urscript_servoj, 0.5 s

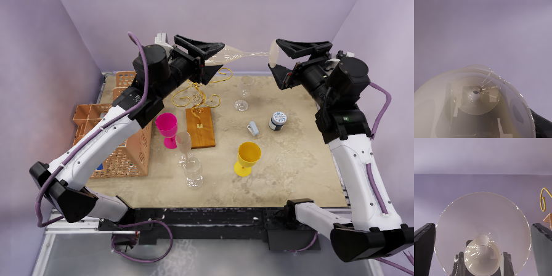R joints 6 64 75 -9 -16 91, 358 -186 472, 93 37 1, 0 1 -100, 70. L joints -37 85 89 -4 3 -90, 354 -20 473, 76 -65 0, -1 0 100, 55. Camera -112 11 859, 48 -1 -88, 0 -100 0
servoj([0.0995, 1.1249, 1.3061, -0.1651, -0.2725, 1.5809]) # right
rq_move(50) # right
servoj([-0.6515, 1.4757, 1.5561, -0.0683, 0.0515, -1.5622]) # left
rq_move(95) # left

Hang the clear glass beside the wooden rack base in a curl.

servoj([0.0935, 1.1226, 1.3031, -0.1610, -0.2892, 1.5797]) # right
rq_move(99) # right
servoj([-0.6499, 1.4789, 1.5620, -0.0829, 0.0529, -1.5661]) # left
rq_move(0) # left
